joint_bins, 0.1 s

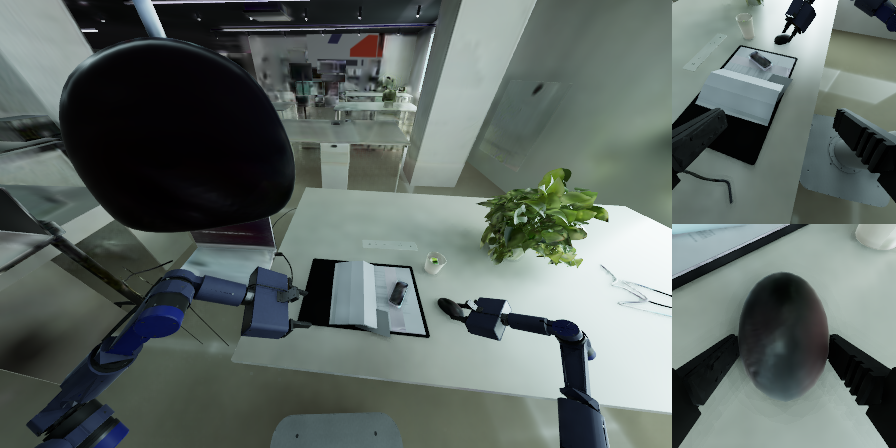R joints -82 77 129 -97 59 87 -75, 523 -485 18, 53 46 -71, 66 -76 0, 62. L joints 33 76 -44 -116 -57 79 9, 425 81 263, 15 -73 -67, -98 -20 0, 82. Base. Camera 175 1 754, 78 -2 -63, -2 -100 0

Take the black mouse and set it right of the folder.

128 128 128 128 128 128 128 82 128 128 128 128 128 128 128 255 128 128 128
